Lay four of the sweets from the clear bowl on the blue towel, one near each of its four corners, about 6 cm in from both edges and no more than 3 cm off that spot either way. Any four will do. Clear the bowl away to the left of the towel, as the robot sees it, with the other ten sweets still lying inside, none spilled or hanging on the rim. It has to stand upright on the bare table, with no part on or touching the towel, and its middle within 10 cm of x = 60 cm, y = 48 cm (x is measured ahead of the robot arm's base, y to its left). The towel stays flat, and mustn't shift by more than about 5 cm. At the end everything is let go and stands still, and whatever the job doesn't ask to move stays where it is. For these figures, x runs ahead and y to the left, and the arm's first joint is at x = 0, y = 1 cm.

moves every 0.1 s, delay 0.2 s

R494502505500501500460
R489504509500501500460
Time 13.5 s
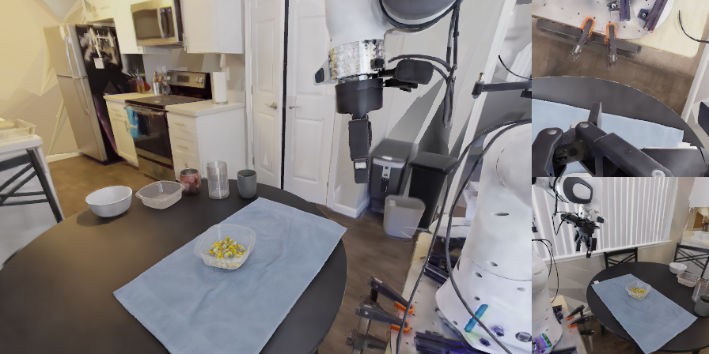C524 R542552361513597481466487407088e644468335

R475509521501503501460
R463512531502505501462
R448517545503508501471
R437520555503510501481
R429523562504513500490
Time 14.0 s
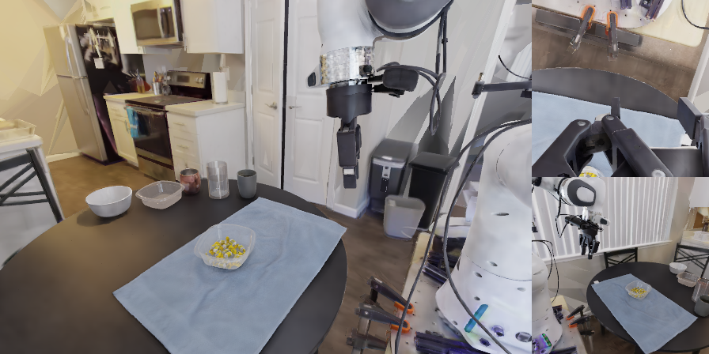C524 R535556366510598483463487408047e636465338

R426525565505515500500
R424527566505516500500
R423527566506517500500
R423527565506517500500
R422527565507517500500
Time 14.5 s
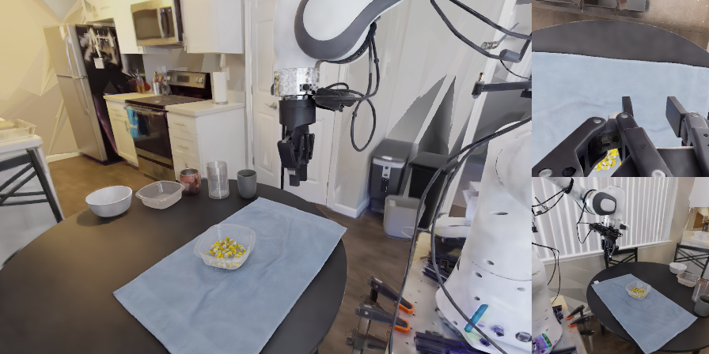C524 R510565386504599487448491415037e611458348

R422529564507517500500
R422530564507517500500
R423534563506516500500
R424537562506515500500
R431537556505513500500
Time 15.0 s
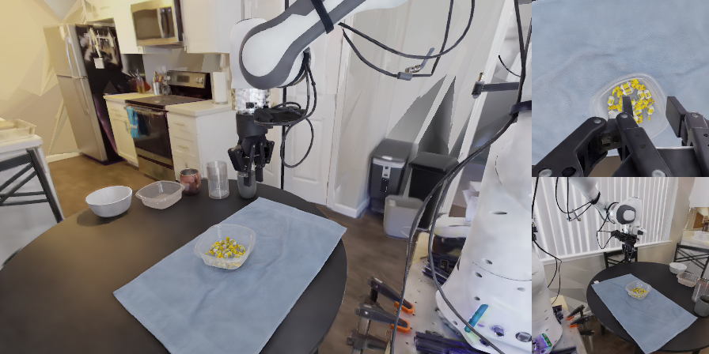C524 R485575407501600495432496427037e584462363

R438537550504511500500
R452530538503508500500
R462522530503505500500
R475511520503503500500
R484503514503502500500
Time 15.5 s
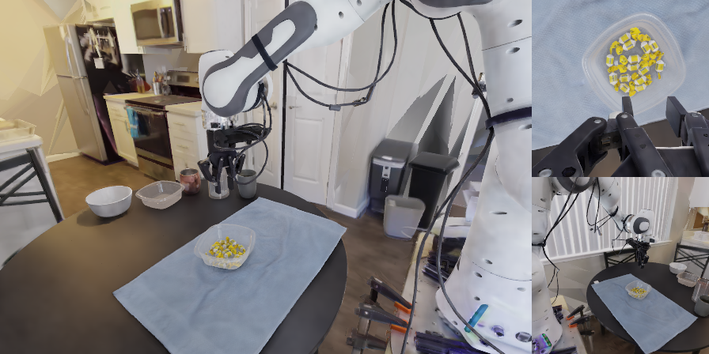C524 R466589421500600497424499435037e565473374

R490497509503502500500
R494495507
R496496506
R497497505
R498498504
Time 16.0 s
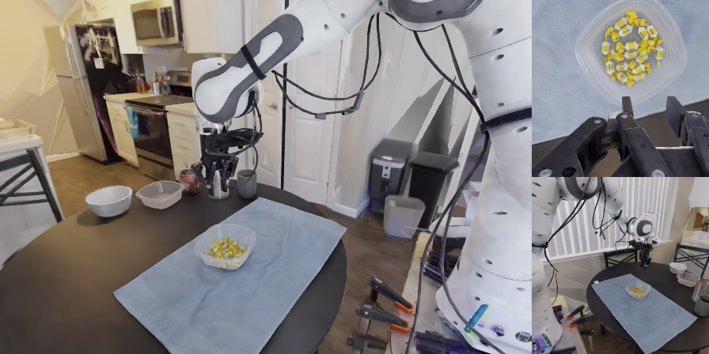C524 R463590424500600499423499436037e561476376

R499499503
hold
hold
hold
hold
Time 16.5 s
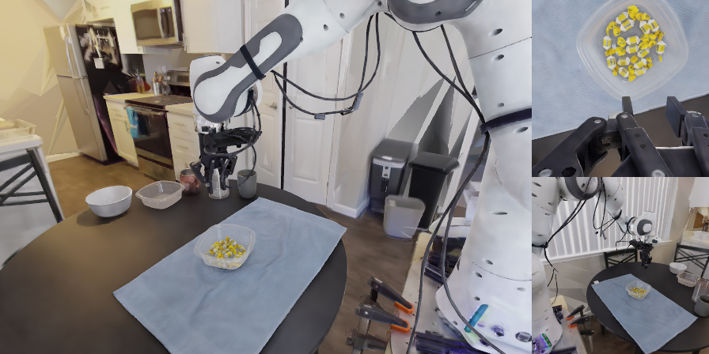C524 R462589425500600501422500437037e561476376

hold
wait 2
R505505499
R508511499500500499500
R517526499502502497500
R526538499504503495500
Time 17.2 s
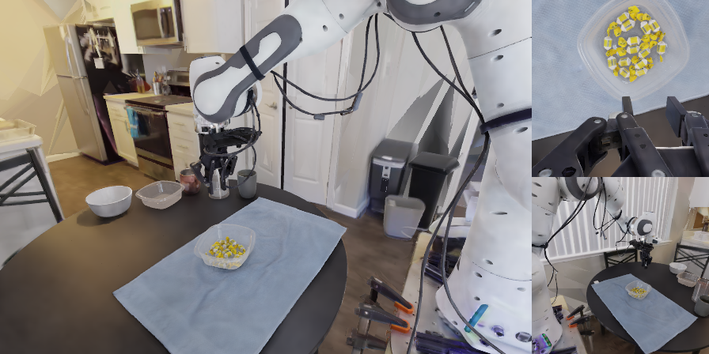C524 R462590425501600500422501437037e560477376

R534555499507505492500
R537566498509506491500
R532567498508506492500
R525564497507505494500
R515550498505503498500
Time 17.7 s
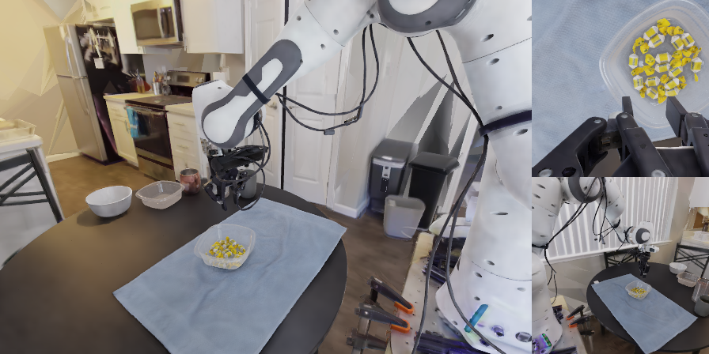C524 R474608425514599507420515442037e556480376

R508537500503502500500
R503520500
R501509501
R499502501501500503500
R498500500501499503500
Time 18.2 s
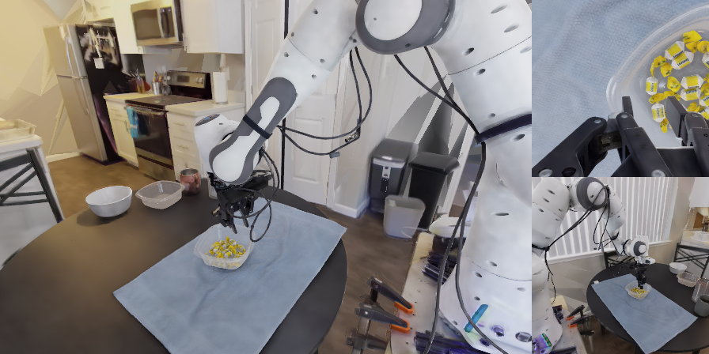C524 R478622425519598510419521446037e551486376

R498500500501499503500
R498500499500499503500
hold
R502500498
R503500498
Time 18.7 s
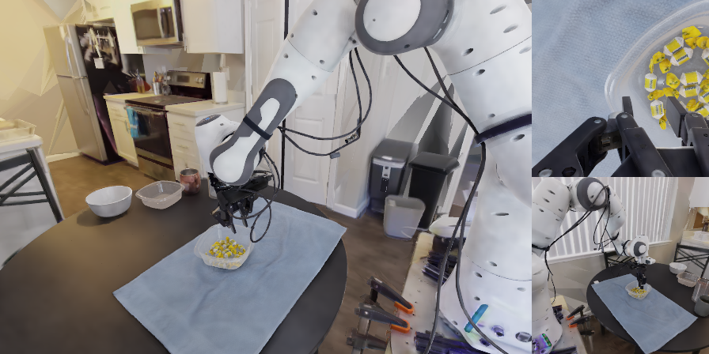C524 R477622426517598511419520445037e551486376

R503499498
R502497499
R502496499
R501496500
R501498500
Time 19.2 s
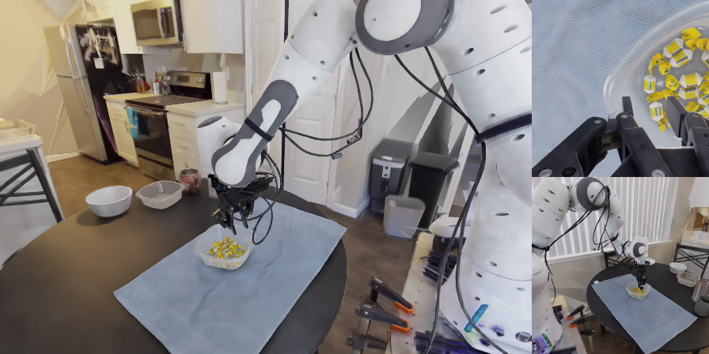C524 R478623425516598511419520445037e551486376

hold
hold
hold
hold
hold
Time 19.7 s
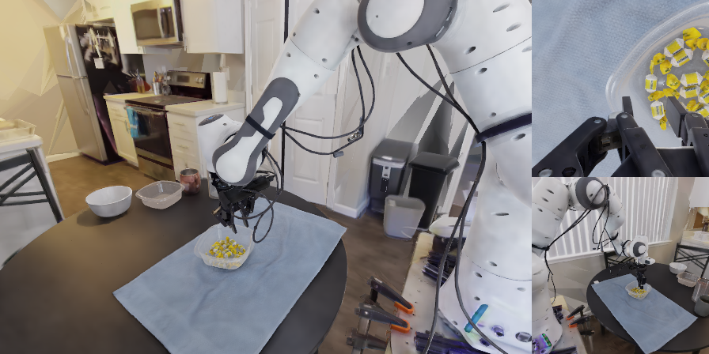C524 R478622425516598511419519445037e551485376

hold
hold
R499509499500501500484
R499517499500502500484
R499530498500503500486
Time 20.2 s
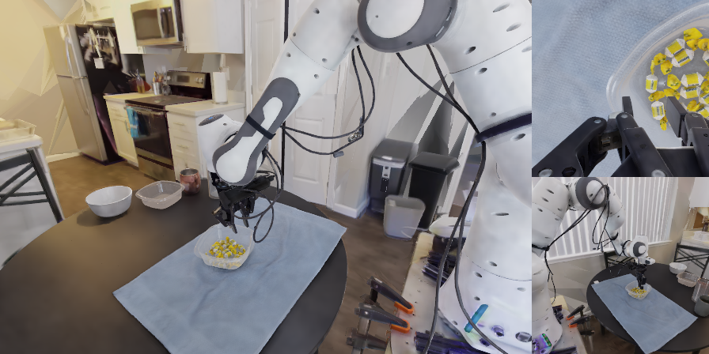C524 R478622425516598511419519445034e551486376

R498542499500503500500
R497542500500503501500
R496538501501503501500
R494525503501503501500
R492514504501503501500
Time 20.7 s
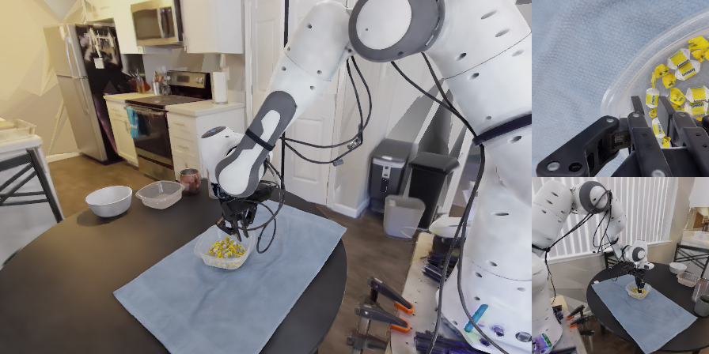C524 R480632424517598510419519445020e548489378

R491506505501503501500
R491503505
R492504504
R494504503
R495505503
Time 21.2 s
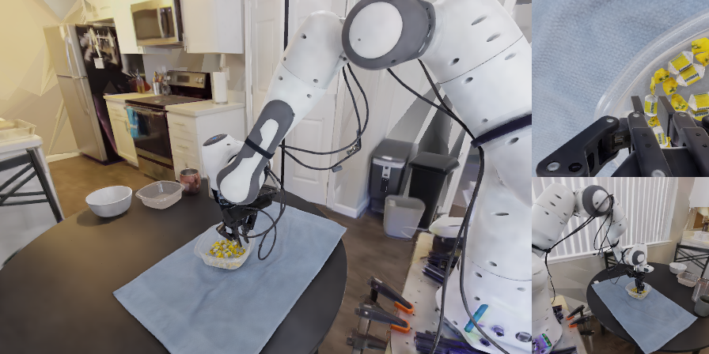C524 R479635424516598509418519446020e547491378

R496505502
R497503501
R499502501
hold
hold
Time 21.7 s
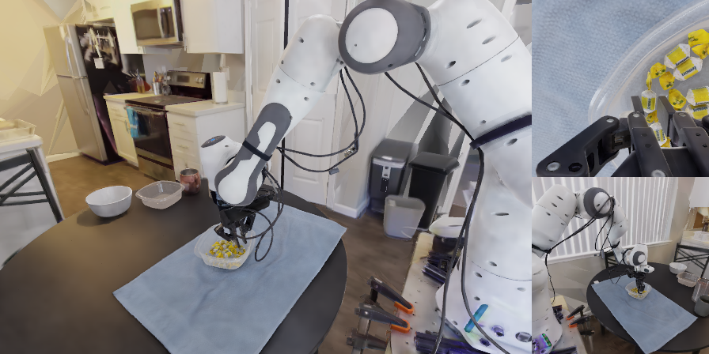C524 R478636425516598510417519448020e546493379

R501498499
R501498499
R501498499
R501498499
R501498499
R501498499
R501498499
R502502499
R502506499
R503510499
R503514499
R502518500
R501519500
R499516501
R498512502
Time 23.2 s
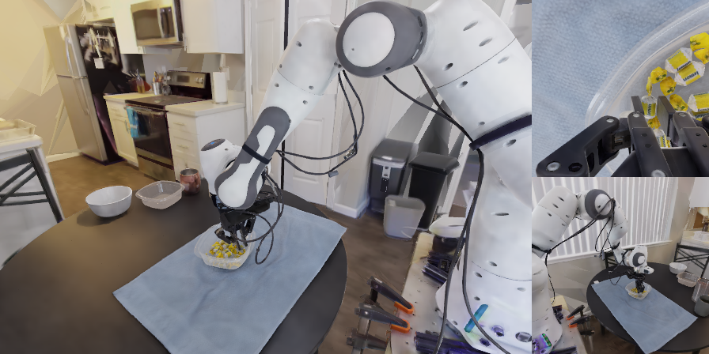C524 R479639424517598509417519447020e545494379

R497508502
R497507503
R498507502
R498507502
R499506502501500500480
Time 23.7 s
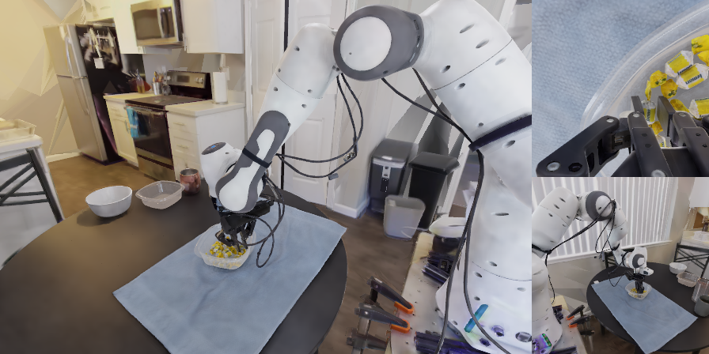C524 R479641424516598509417519447020e544495379

R499506502501500500480
R500506501501500500483
R500506501500500500486
R501500501500499500486
R501494501500499500486
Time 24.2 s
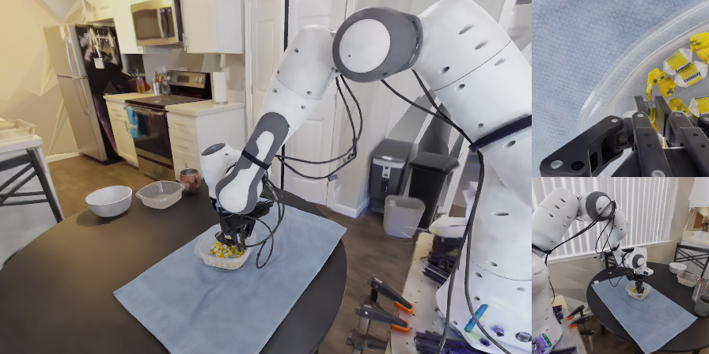C524 R478641424516598510417519448014e544495379

R500482501
R501469501
R497449503497499504490
R496429504494499507490
R494422507491499510490
R496421508489498511490
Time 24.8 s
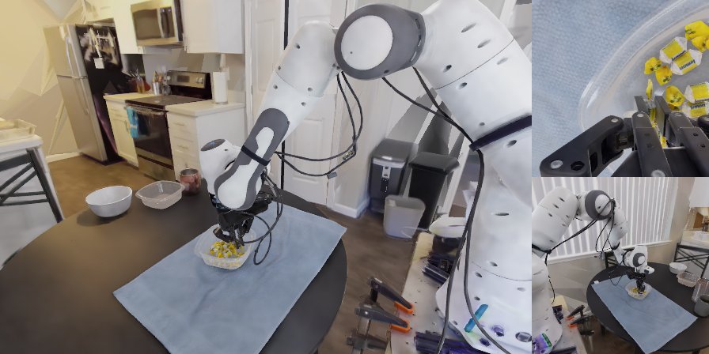C524 R474634427512599511416516448014e546493379

R501436504490498509490
R504451500492497506490
R507469493494497502490
R509481488496497500490
R509488486496497499490
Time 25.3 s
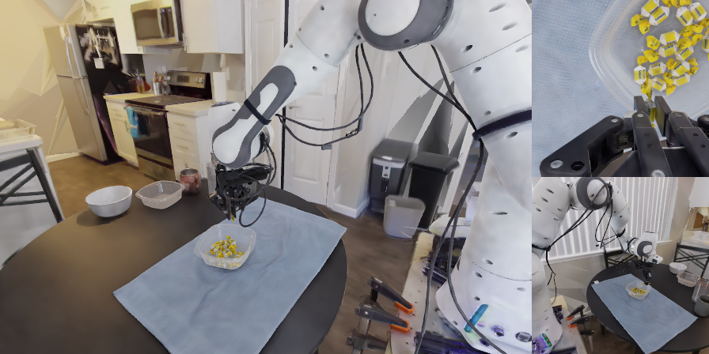C524 R470615433499600503414501449014e554484381

R510489487497497499490
R510488489497497499490
R510488490497497499490
R509488492497498499490
R508490494
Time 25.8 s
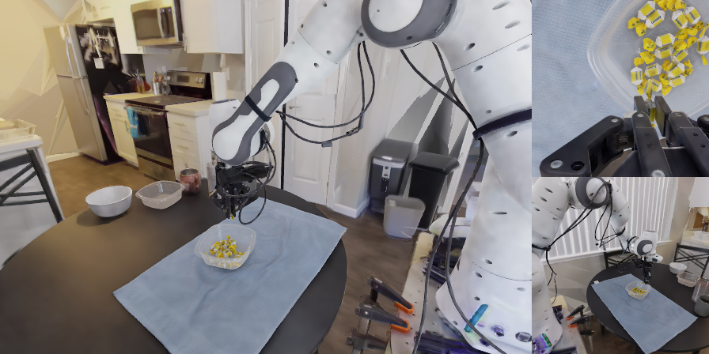C524 R470614431499600502415500447014e556483381

R505493497
R503498498
hold
R499503500
R498503501
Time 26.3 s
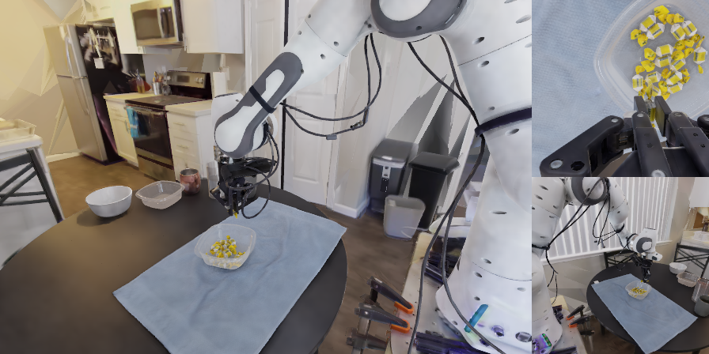C524 R473611429500600500416500446014e558480381

R497502502
R497502502
R497502502
R497502502
R497502502
R497502502
R500503510
R502504518
R509506538
R514508554
R521511574501500501490
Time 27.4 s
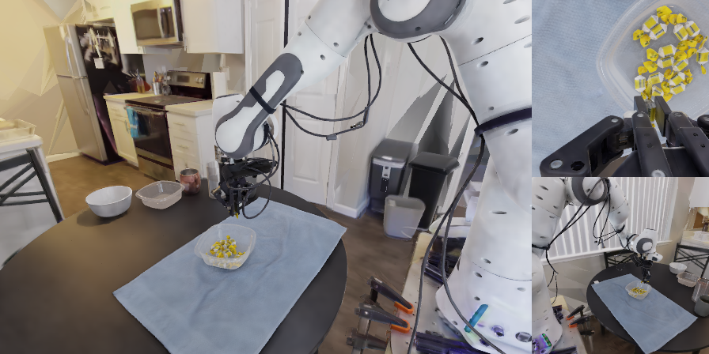C524 R474612432500600500415500447014e559482383

R525514586
R526515593502501501490
R526516595
R524519594
R523521592501500500490
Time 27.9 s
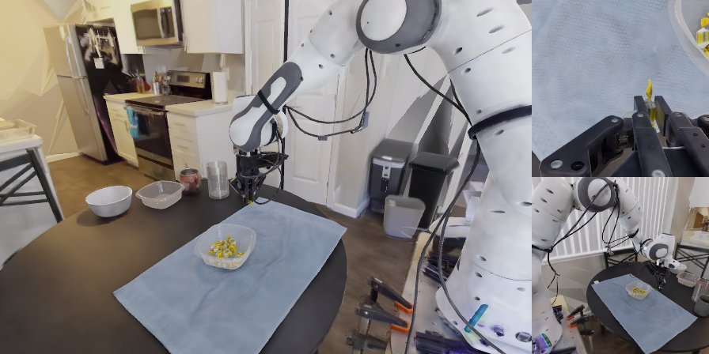C524 R484616463498600502414499448014e560488394

R518534584
R515546575
R507554554
R501556536
R495546520
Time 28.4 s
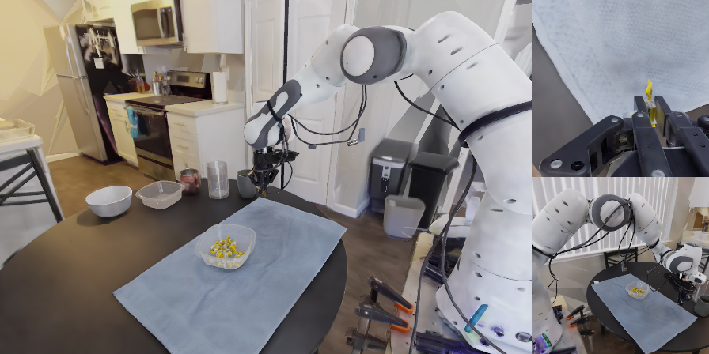C524 R495627492498600502414499449014e560502407

R492533511
R491517508
R492506507
R493500506
R494498505
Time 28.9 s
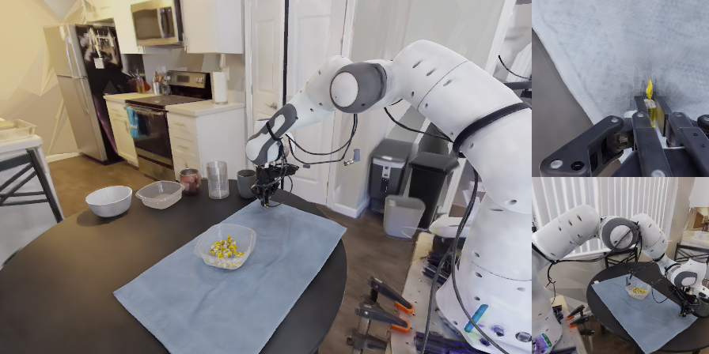C524 R495640496498600501414499449014e558515413

R495499503501499500523
R497500502501499500523
R499501500501500500523
R501502500501500500514
R502501501501500500505
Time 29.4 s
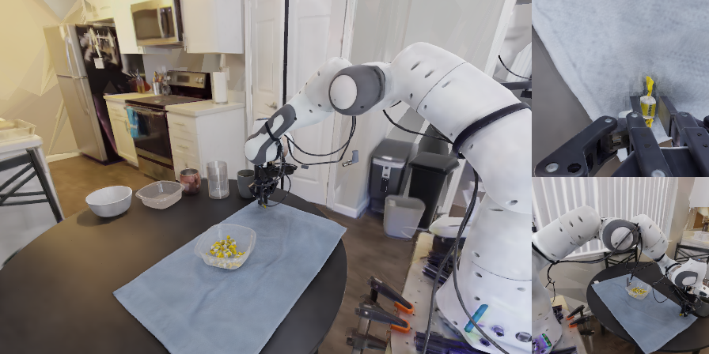C524 R493640497498600502414499448031e558516413

R502500502
R501500502
hold
hold
hold
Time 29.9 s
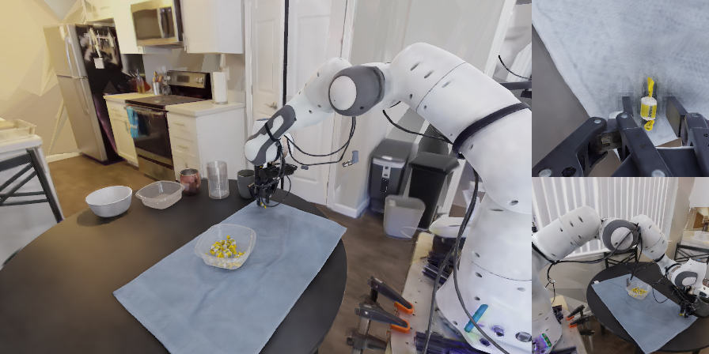C524 R494640497498600502414499448037e558516413

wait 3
R501500499
R501500498
R501492498
R501484498
R499466494
R498449489
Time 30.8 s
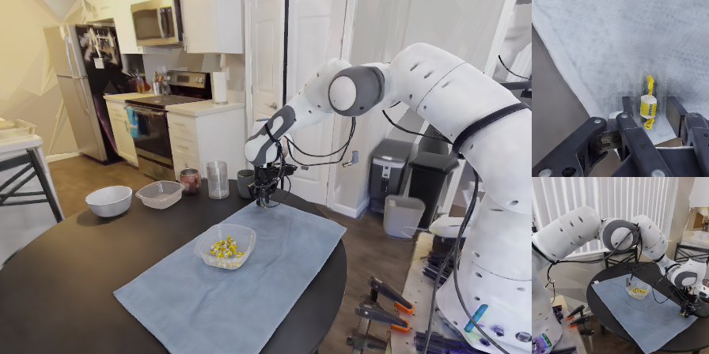C524 R493640497497600503414499448037e558515412

R490439467497500500500
R485436446496500501500
R478450423494499501500
R475465408493500501500
R473478400493500501500
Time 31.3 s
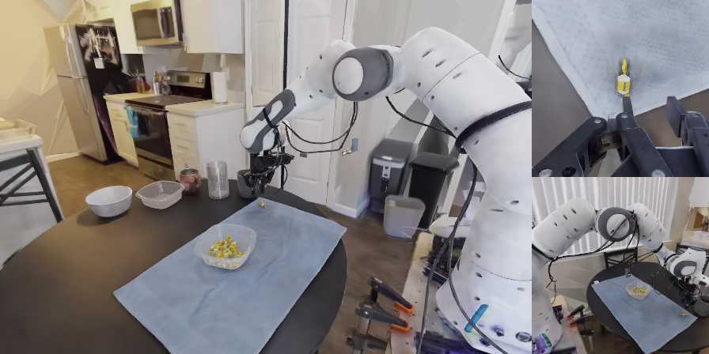C524 R486623491494600504416497447037e557505406

R473485401494500502500
R472487404495500503500
R473487407495500504500
R473485409495501504500
R472484410495501504500
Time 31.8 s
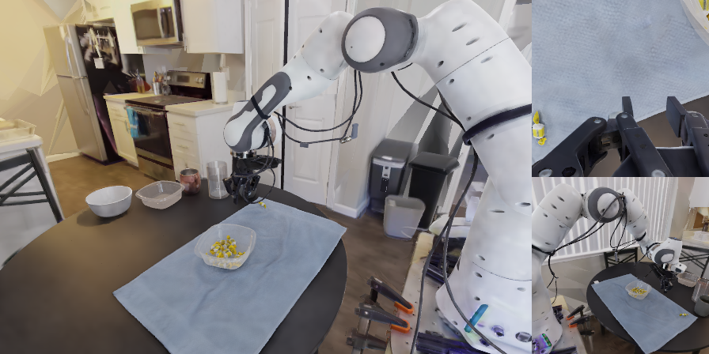C524 R472619456490599496417490444037e556492394

R472485412496501504500
R471486413496500504500
R475496423497501503500
R479506434497501502500
R488514457
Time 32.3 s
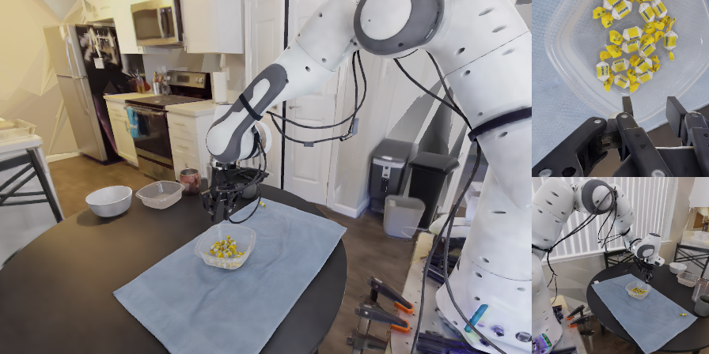C524 R459617424485598491419482444037e554487385

R494518475
R497513490
R498508497
R497502498
R496498498
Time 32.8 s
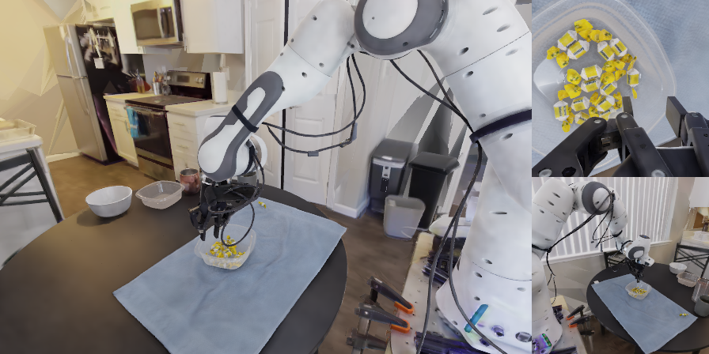C524 R456623413485598490419482444037e551488381

R496497498
R496497498
R496497498
R497497498
R498497499
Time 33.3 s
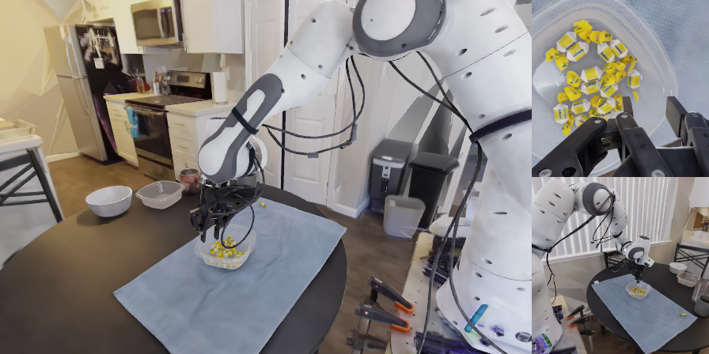C524 R456623413484598490419481445037e551488381

hold
hold
hold
hold
hold
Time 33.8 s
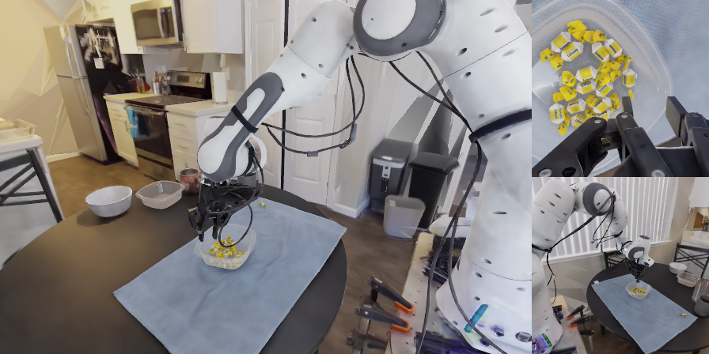C524 R455622412483598489418480446037e551488382

R501508500500499500487
R501516500499498501487
R500529499498498503489
R499541499498497504500
R498541500498498504500
R497537500499498503500
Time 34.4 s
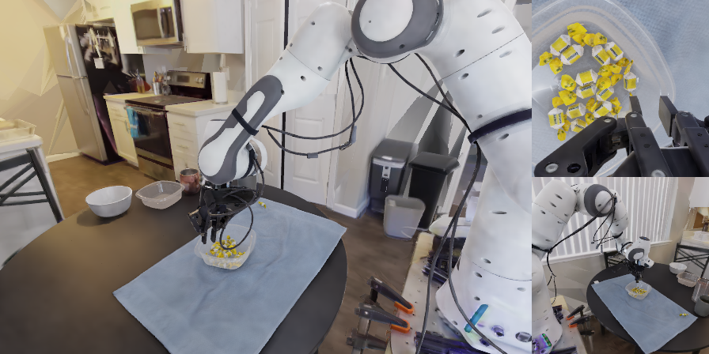C524 R456627412483598488419479445023e550490384

R495524500499499503500
R493512501499499503500
R493505501499499503500
R494502501
R495502501
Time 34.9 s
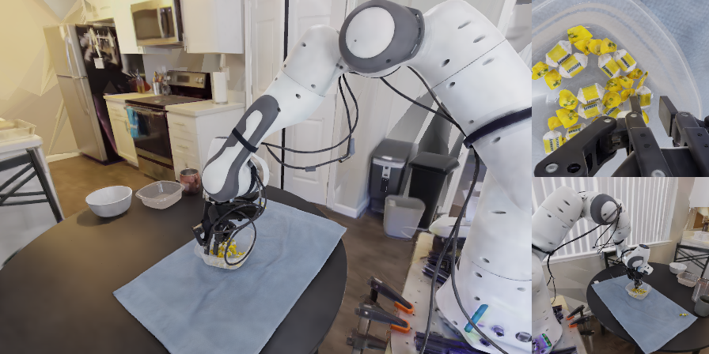C524 R456635411482597487419478445023e548495387

R497503501
R497504501
R498504501
R498503500
hold
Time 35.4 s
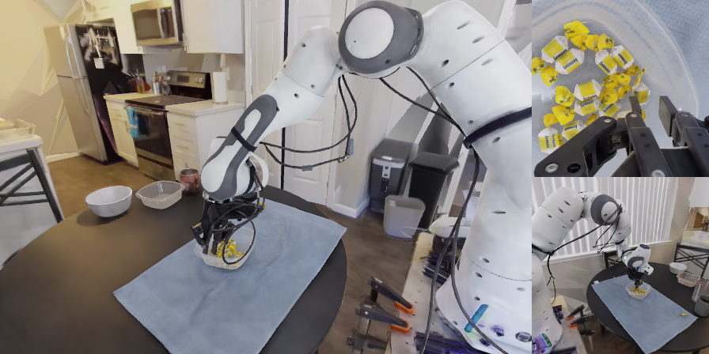C524 R455635412480597486420476445023e548496387

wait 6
R500503499
R499507499
R499511499
R499515499
R498516500
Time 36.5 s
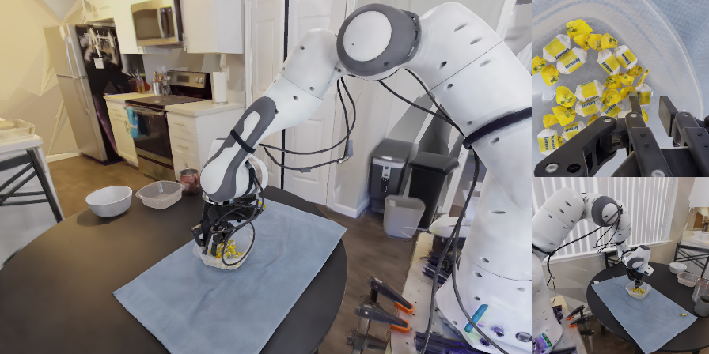C524 R455637412480597486421475444023e547497387

R498516500
R498512500
R498508500
R498506500
R499507500
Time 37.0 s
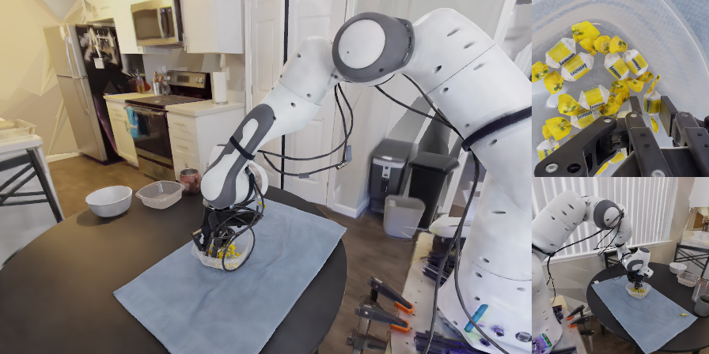C524 R455640412480597486420475445023e546499388

R499507500
R499507500
R500507500501499500476
R500507500501499500476
R501507499501500499479
R502506499500500499486
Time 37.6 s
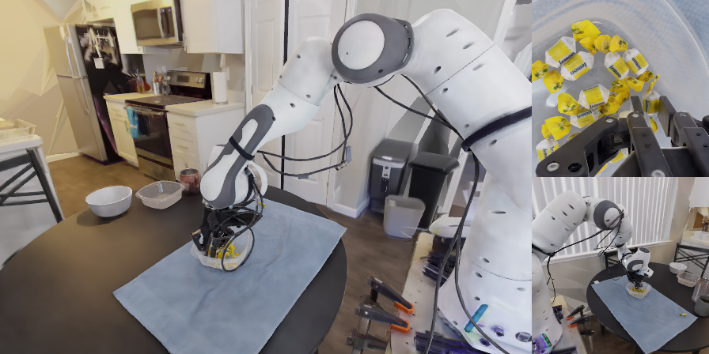C524 R454641412479597486421475444014e546500388

R502500499500500499486
R502494499500500499486
R502482499
R502470499
R504450503504500494490
R507430507507500488490
R510421513510501483490
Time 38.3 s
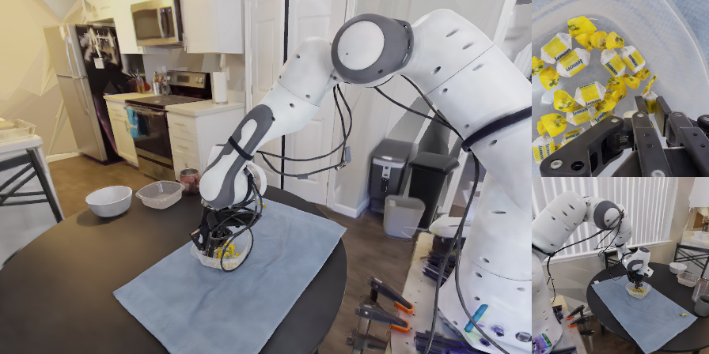C524 R453639412479597487421475444014e546498386

R512419517512502481490
R514434517510502484490
R515450517508503487490
R516470514505503491490
R516482512504503493490
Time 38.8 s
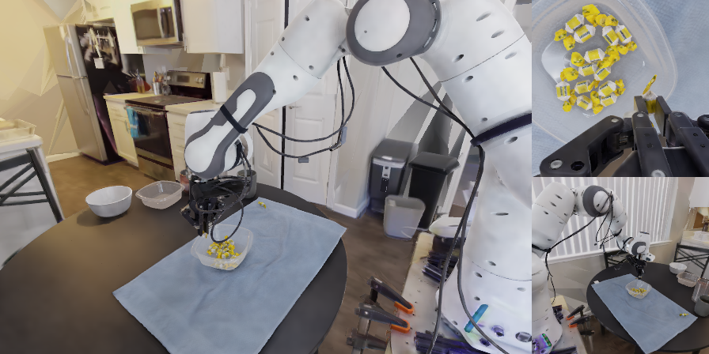C524 R451616416494600497420493440014e547490377

R516488508503503494490
R514489506502503495490
R513488505502503495490
R512488505502503496490
R510488504502502497490
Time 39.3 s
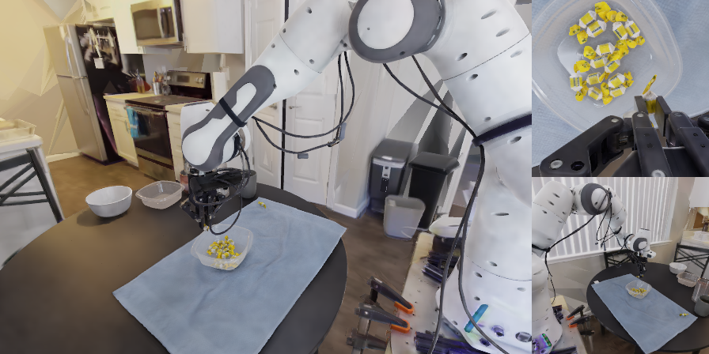C524 R453615418497600499419497441014e548489376

R507489502
R505492499
R504496498
R504500498
R503503498
